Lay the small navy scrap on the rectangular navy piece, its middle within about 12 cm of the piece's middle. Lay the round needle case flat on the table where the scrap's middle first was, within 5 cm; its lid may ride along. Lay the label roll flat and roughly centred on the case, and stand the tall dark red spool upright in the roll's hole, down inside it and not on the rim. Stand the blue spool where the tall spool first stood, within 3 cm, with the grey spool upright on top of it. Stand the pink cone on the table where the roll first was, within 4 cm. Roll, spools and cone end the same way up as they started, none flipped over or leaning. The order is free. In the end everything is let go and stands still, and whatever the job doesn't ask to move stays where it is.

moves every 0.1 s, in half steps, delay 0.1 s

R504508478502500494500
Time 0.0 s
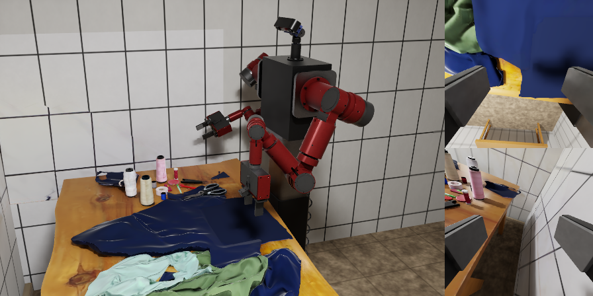C520 R471677803412535470459470586078e597648847 L529679591499600500465500594078e573657604

R505516457505500487500
R508524426508500473493e414548539
R510530403511500464493e370580517
R511524393514496461492
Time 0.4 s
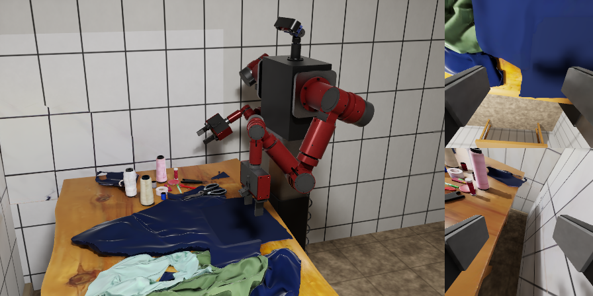C520 R473684793419552474456473586073e586655847 L529679591499600500465500594078e573657604

R509522395514496456494
R510518397511498453493e352572361
R515518401511500453494e356540363
R519516407512500455493
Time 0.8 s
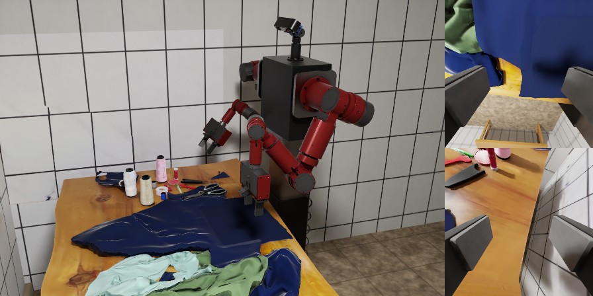C520 R478692774445581482446481582064e558671826 L529679591499600500465500594078e573657604

R528520410513502454494
R539522410513502452500e420478386
R549526407513500452500e427470403
R543524418512498462500
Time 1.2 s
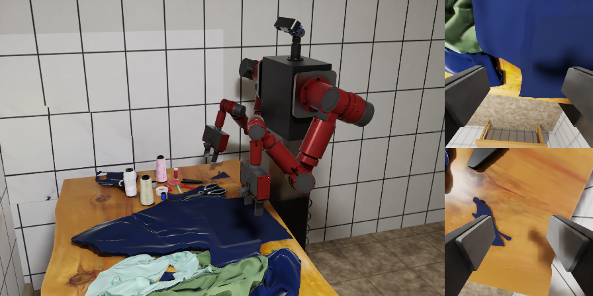C520 R488699753483598494442495581059e539669798 L529679591499600500465500594078e573657604

R541524423509500469500
R531518443508500479500
R520510463504500489500e471486485
R509504482e473496503
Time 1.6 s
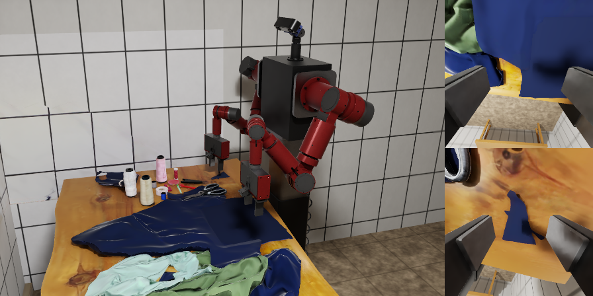C520 R495703742499600499442500581059e534664788 L529679591499600500465500594078e573657604

hold
hold
hold
R496524501
R489550500
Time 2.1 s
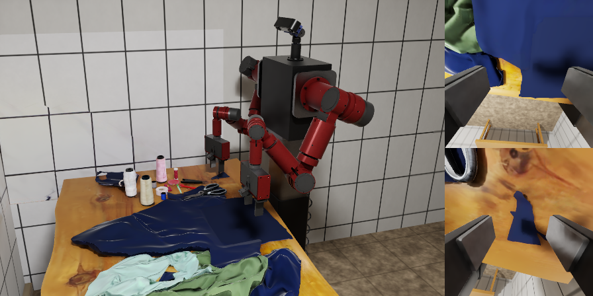C520 R495705740500600500442500581059e531664788 L529679591499600500465500594078e573657604

R492552504
R496544505e489508524
R501530504e486504521
R498518506
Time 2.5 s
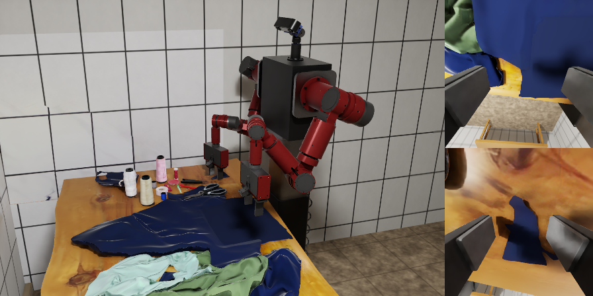C520 R494714740500600499442501581059e530666792 L529679591499600500465500594078e573657604

R499510502
R502506501
hold
hold
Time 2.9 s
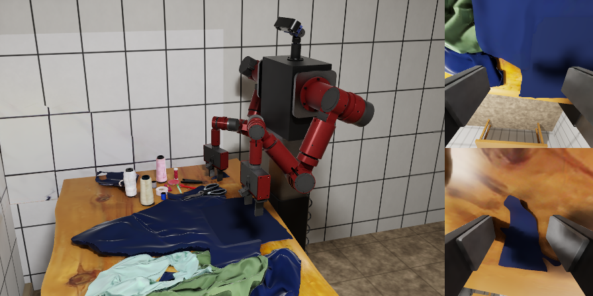C520 R493716741500600500442500581059e530666793 L529679591499600500465500594078e573657604

hold
hold
R500502500
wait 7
R500500500500498500495
R500500500500498500495
R500498500500498500495
R499498502500500500495
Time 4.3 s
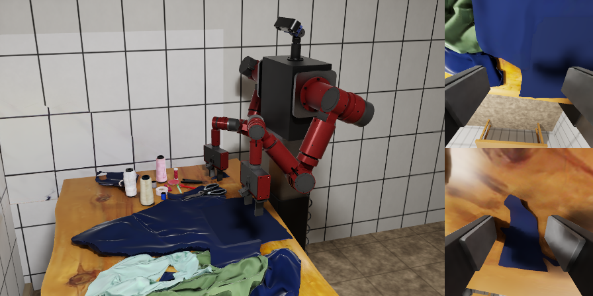C520 R494716741500600500441500581054e530666793 L529679591499600500465500594078e573657604

R498498499500500500495
R500500500500500500495
R500500500500500500495
R500500500500500500495
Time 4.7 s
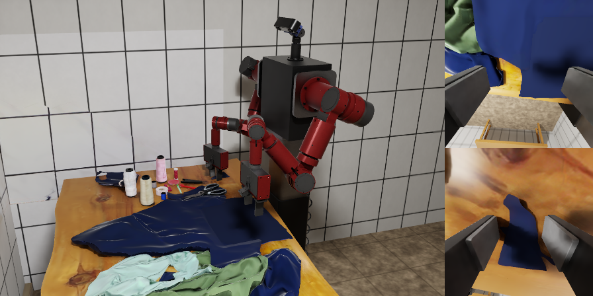C520 R493716741500600500441500581048e530666793 L529679591499600500465500594078e573657604

R500500500500500500495
R500500500500500500495
R500500500500500500495
R500500500500500500495
